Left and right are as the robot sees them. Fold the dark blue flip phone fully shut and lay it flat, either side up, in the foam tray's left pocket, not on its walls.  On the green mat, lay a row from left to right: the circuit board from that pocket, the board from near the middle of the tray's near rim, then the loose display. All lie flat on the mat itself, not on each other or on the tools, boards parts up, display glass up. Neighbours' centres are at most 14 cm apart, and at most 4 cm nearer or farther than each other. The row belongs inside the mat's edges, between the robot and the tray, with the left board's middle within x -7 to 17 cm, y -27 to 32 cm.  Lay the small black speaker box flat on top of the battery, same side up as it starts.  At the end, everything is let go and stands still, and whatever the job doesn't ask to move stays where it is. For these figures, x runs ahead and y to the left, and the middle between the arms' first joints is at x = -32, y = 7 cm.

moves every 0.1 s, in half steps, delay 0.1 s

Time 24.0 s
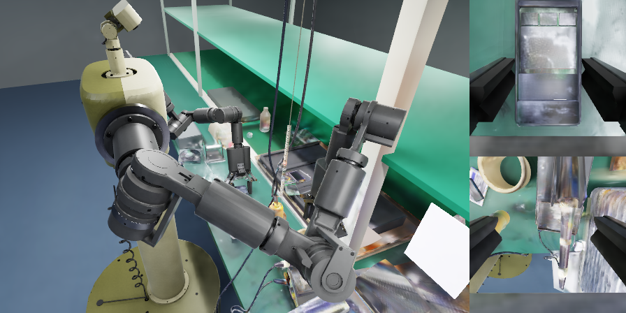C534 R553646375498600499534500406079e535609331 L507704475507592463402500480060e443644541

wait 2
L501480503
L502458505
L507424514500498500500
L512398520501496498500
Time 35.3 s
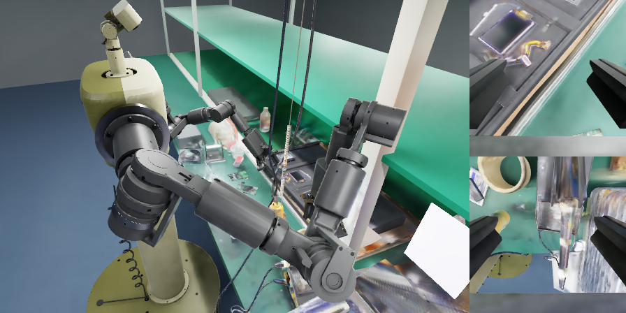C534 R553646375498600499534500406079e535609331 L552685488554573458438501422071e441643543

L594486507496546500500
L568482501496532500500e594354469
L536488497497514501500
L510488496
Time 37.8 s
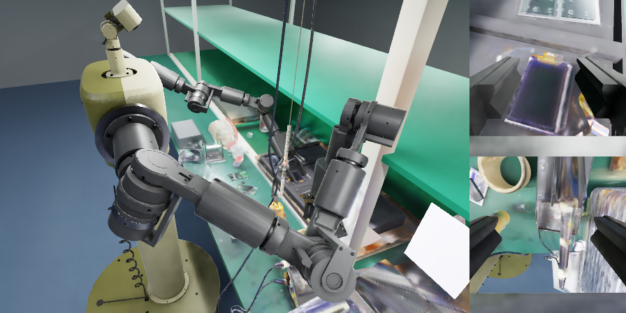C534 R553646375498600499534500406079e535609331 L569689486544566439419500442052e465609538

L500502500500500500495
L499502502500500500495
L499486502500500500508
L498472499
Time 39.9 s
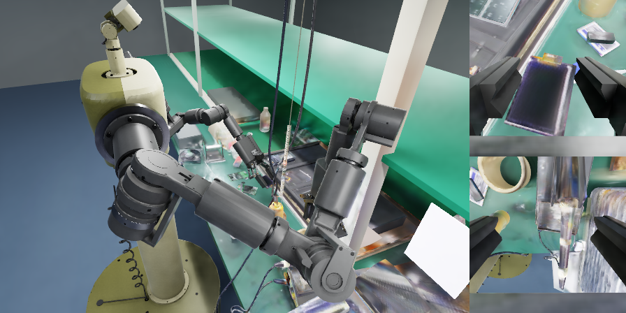C534 R553646375498600499534500406079e535609331 L531683465555568451434500425052e430653544

L444596467499496497500e402562444
L458590477e414548446
L472572483
L487546495
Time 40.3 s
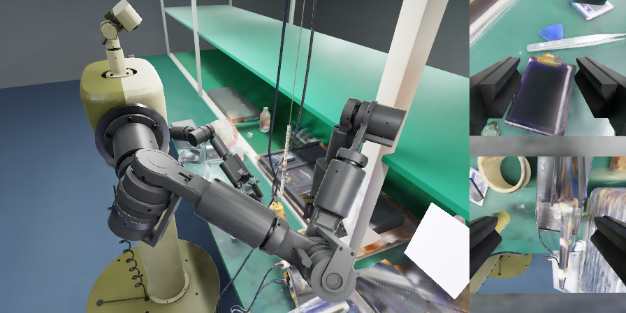C534 R553646375498600499534500406079e535609331 L522701459556567452435500424052e415662536

L496526499
L500512500e486506481
Le488506482
hold
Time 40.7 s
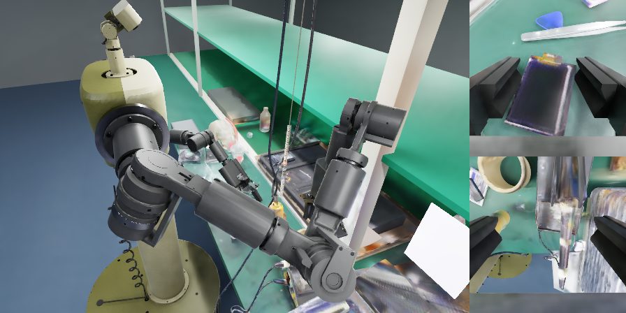C534 R553646375498600499534500406079e535609331 L522704459557567452435500424052e412664534

hold
hold
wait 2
L500500500500500500516
L500500500500500500516
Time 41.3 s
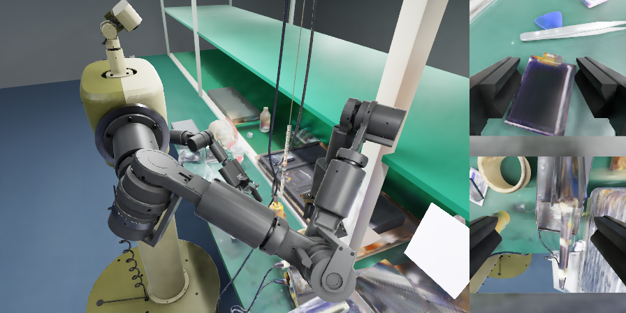C534 R553646375498600499534500406079e535609331 L522704459557567452435500424055e412664533

L500498500500500500513
Le493504486
L500476500e496502483
L498452499
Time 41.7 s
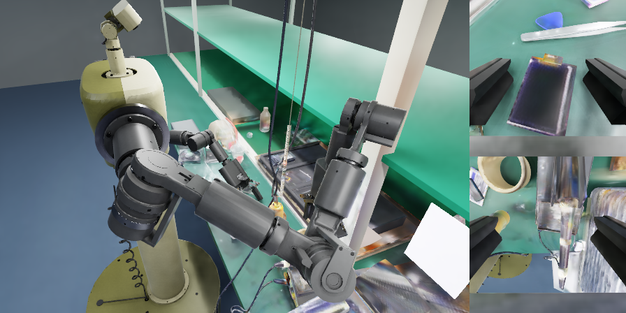C534 R553646375498600499534500406079e535609331 L521703459556567452435500424066e412664532

L489420506
L478394511
L479414509
L484440509
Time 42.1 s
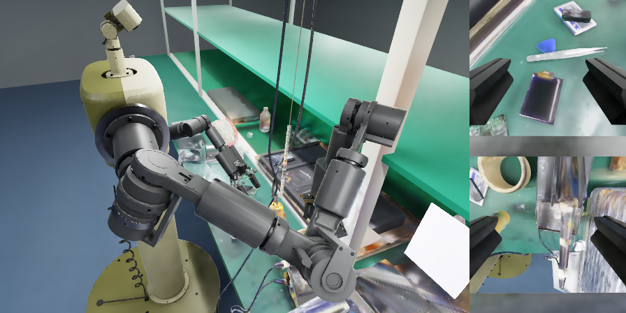C534 R553646375498600499534500406079e535609331 L518684460557567452435500424066e415663531

L491470505
L499492502
hold
hold
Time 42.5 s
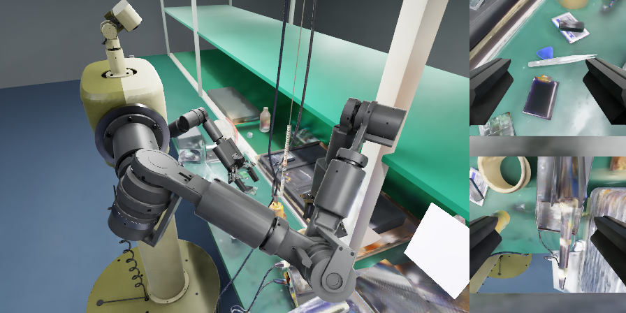C534 R553646375498600499534500406079e535609331 L517680461557567452435500424066e417662531

hold
hold
hold
hold
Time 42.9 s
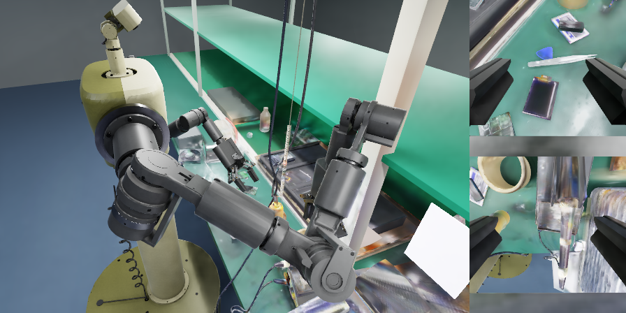C534 R553646375498600499534500406079e535609331 L516680461557567452435500424066e417662531

hold
hold
hold
hold
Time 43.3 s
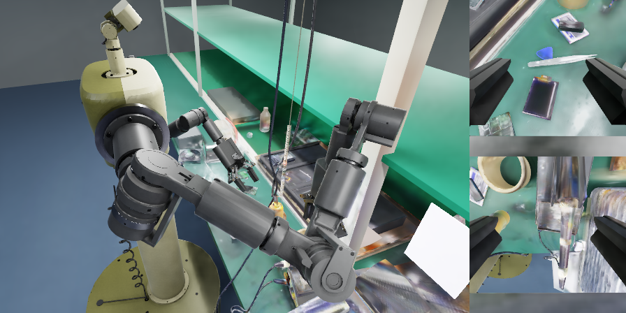C534 R553646375498600499534500406079e535609331 L516680461557567452435500424066e417662531

hold
hold
hold
hold
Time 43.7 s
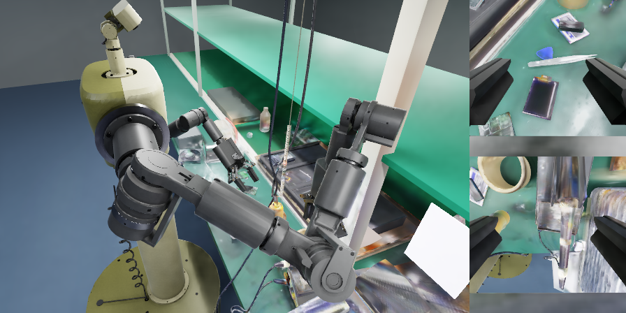C534 R553646375498600499534500406079e535609331 L516680461557567452435500424066e417662531

done
